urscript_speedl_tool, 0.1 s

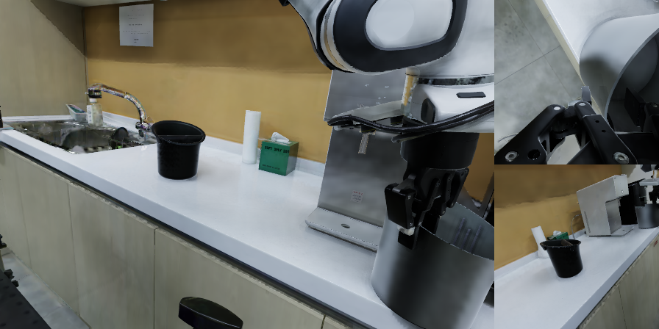R 257 172 327, 17 98 9, 87 -19 45, 40. Camera 310, 3 28 96, 99 -11 0

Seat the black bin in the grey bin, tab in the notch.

speedl(in_tool([0.001, 0.003, -0.020, 0.00, 0.00, 0.00]), a=5)
rq_move(140)
